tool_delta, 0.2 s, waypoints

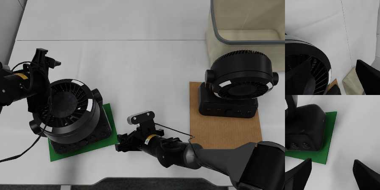R -54 791 257, -53 72 44, 84 37 41, 69. L -259 591 360, 20 75 63, 26 -66 70, 75. Camera 854, -1 89 45, 100 2 0

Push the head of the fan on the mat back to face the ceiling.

R499500501492519472501 L520485466498501500501
